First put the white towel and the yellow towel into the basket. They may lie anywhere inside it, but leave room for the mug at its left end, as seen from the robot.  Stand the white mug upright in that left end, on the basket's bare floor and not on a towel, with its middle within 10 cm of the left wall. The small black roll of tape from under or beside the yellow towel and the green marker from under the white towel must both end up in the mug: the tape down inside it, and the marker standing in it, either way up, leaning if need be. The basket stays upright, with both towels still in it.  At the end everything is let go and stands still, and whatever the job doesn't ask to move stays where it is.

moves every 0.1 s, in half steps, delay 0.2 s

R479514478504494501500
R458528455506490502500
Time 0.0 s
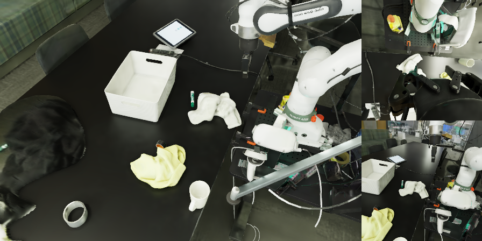C548 R573696488509598484467488406088e673605449

R428548423512482504500
R408562401514478505500
R395572389516476505500
R391576384516476505500
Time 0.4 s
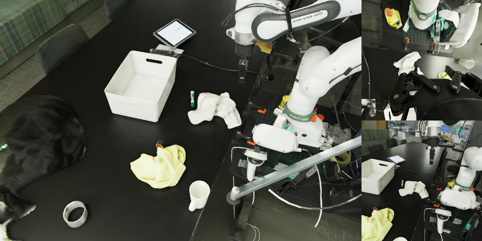C548 R567700481508599488474491404088e671603451

R387578383516474505500
R384576381516474502500
R379574378515474503500
R374574377516474502500
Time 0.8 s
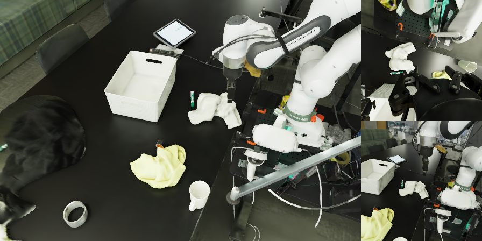C548 R552711464505600500488500401088e658597455

R373578378516474502500
R370580376514474501500
R368582375513474502500
R366582375512474501500
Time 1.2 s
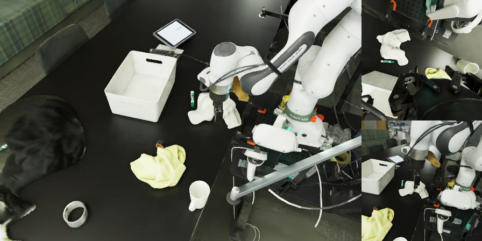C548 R536721447501599511503511401088e635592456

R364584374510476503500
R362584373510478503500
R368592372510478503500
R373596376512480501500
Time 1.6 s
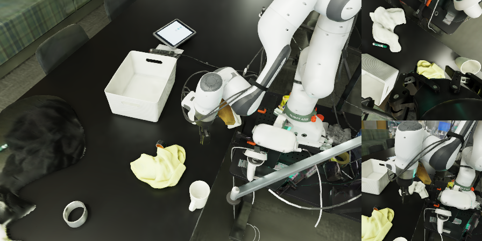C548 R519731430496598520518520404088e608596459

R381600389516480502500
R387604401518480503500
R401598421518480503500
R414592435518482503500
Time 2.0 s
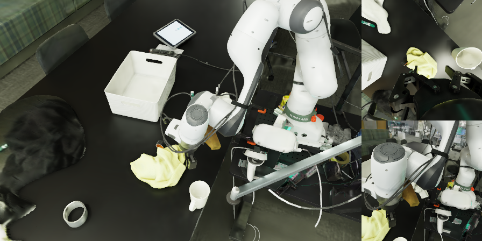C548 R504744411490597524531526408088e583609457

R438562463515490503500
R456532483510496503500
R470510498508500503500
R476494505505500504500
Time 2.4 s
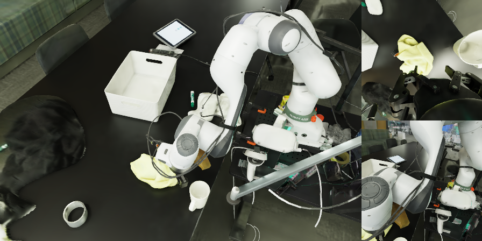C548 R495756402487595528539531413088e570622450

R483490507505500504500
R488492506506500502500
R493496507
R496498502
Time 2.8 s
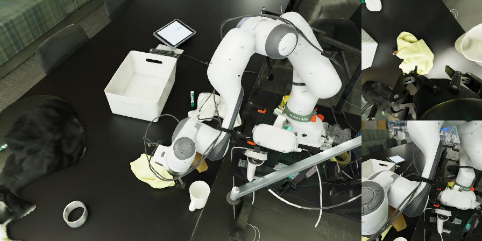C548 R492758401487595530539532414088e569624448

hold
hold
hold
hold
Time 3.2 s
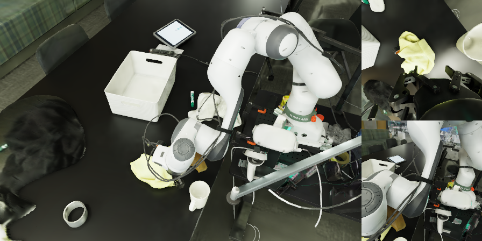C548 R491757401486594531539534414088e569624448

hold
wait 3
R496530512
R492560521
R486590529
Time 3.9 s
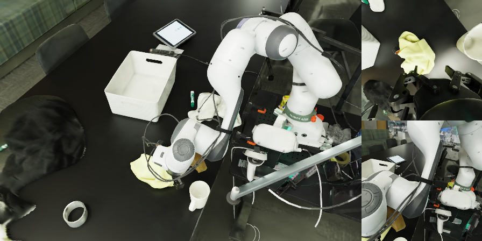C548 R491758401486594532539534415088e568625448

R482608529
R480602520
R481588513493500503500
R483568507493500503500
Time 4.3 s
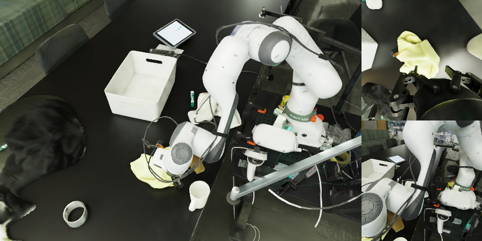C548 R490769407487593534539536415088e565630448

R483554503495500504500
R488532496
R491516491
R494508488
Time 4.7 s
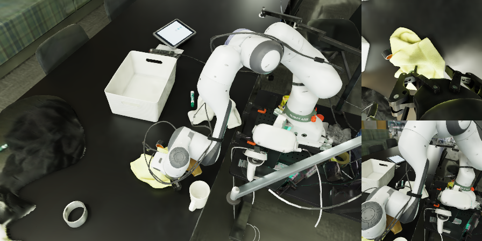C548 R488780411487593533539536415088e561637447

R495502489
R497502490
R497502493
R499502494
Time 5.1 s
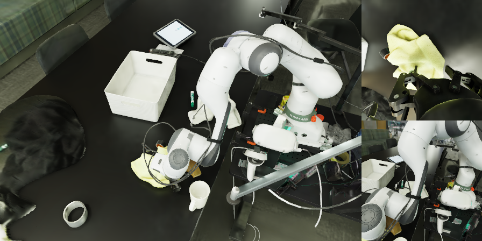C548 R488781410487593533539536415088e560638447

R500502497
hold
hold
hold
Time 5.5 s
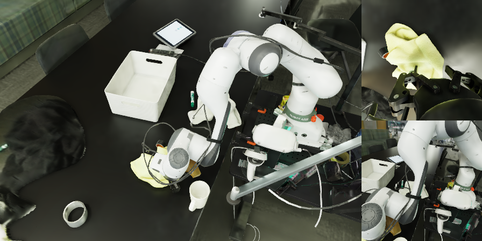C548 R487781410486594532539535415088e560639447

hold
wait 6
R502498501500500500460
R502498501500500500460
R502498501500500500460
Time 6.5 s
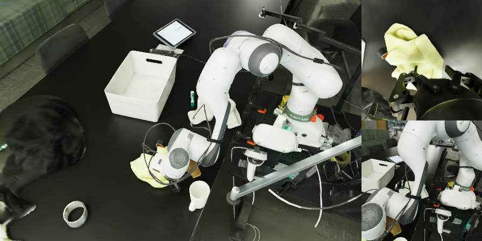C548 R487781409486594531539534415088e560639447

R504502501500500497460
R508508503500502497460
R506506502500502497460
R502504501498502499460
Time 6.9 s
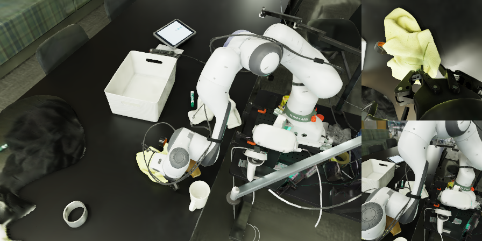C548 R487780409485594531539535415055e560638447

R500502500498500499463
R500502500498500499463
R501502498498500499463
hold
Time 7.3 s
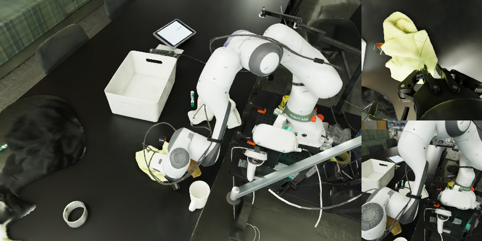C548 R487781410486594532539535415037e560638447

hold
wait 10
R501468498
R501434498
R498384506
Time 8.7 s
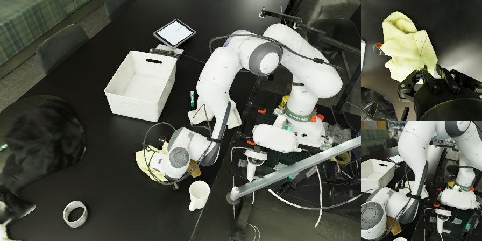C548 R487781410486594531539534414037e561638447

R497342518
R499312536506498502490
R504302550509496501490
R508302560509496501490
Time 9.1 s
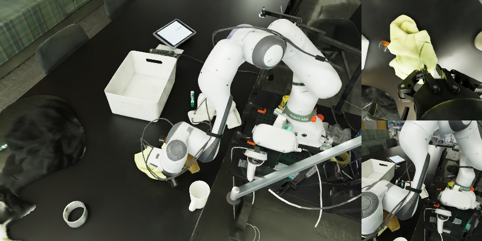C548 R486773408487595528539531413037e562633449

R511308567509496501490
R509316576507496500490
R507322582508494499490
R504334597508494499490
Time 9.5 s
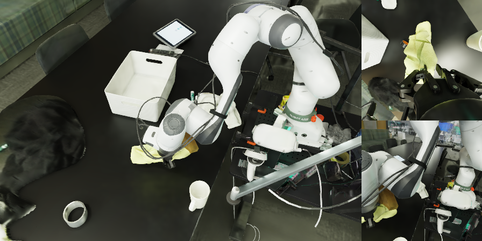C548 R483743413485595527541531414037e574617455

R500342609507494500490
R496360625507494500490
R492376637507494500490
R490400651507496500490
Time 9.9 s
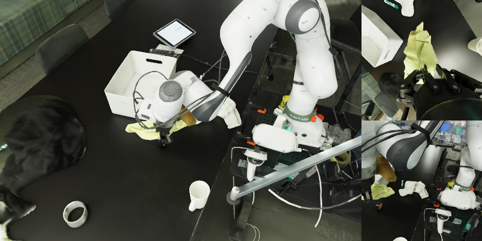C548 R480723424485595528543531415037e584607459

R488418657506496499490
R483440663506496499490
R477456664504494501490
R473472663503494502490
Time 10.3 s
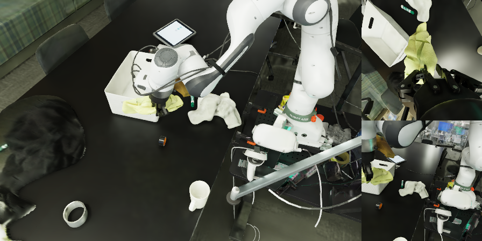C548 R476707448484595528546532417037e592602465

R470480661502494504490
R467484659502494504490
R465488655
R459490653502494501490
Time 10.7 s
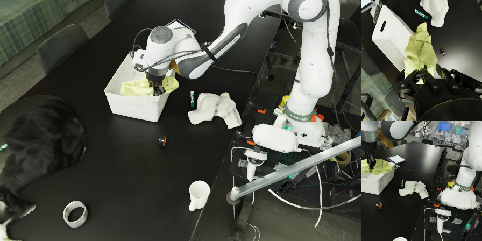C548 R472704474484594529548533419037e594601470

R451490652
R445490655500494503490
R441492657500494503490
R438494660500494503490
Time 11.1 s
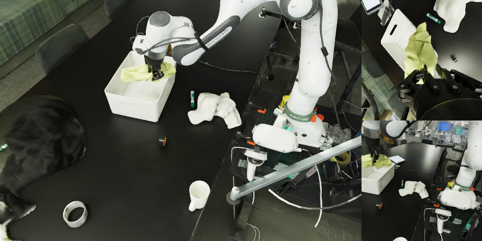C548 R469705496483594529550533420037e592602475

R437494659
R435492655500494503490
R435492651
R440492634
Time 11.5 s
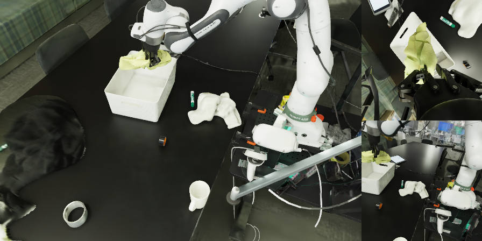C548 R463705524482594528552533421037e587608484

R444492618502496501490
R456492574
R467490538
R479488512
